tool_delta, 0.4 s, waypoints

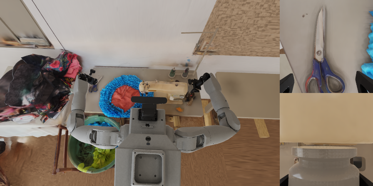R 500 1301 734, -42 91 -2, 4 4 100, 74. L -457 1356 854, 21 88 43, 89 1 -46, 76. Camera 1474, 1 88 47, 100 -1 0

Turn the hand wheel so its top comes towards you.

R500500499492500496495 L500500500500500500501
